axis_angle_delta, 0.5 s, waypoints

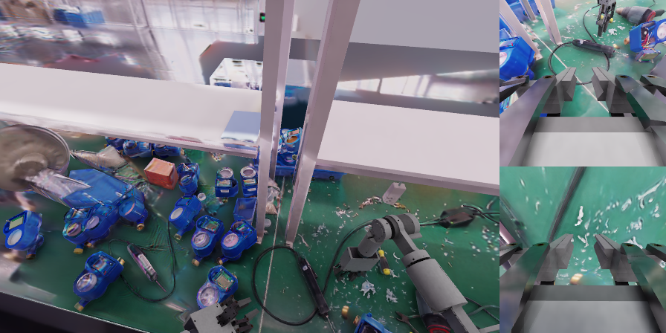R 443 -365 33, 0 -1 -100, -2 -100 1, 33. L 306 -7 168, 46 -61 -65, -80 -60 0, 24. Base. Camera 106 -2 954, 71 -1 -71, 0 -100 1

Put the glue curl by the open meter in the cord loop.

right position: 0.0 -0.1 -2.0; rotation: 0.05 0.03 -1.00 0.4; gripper: 3.4
left position: 0.0 0.0 0.0; gripper: 2.3
base: 0.0 0.0 0.0
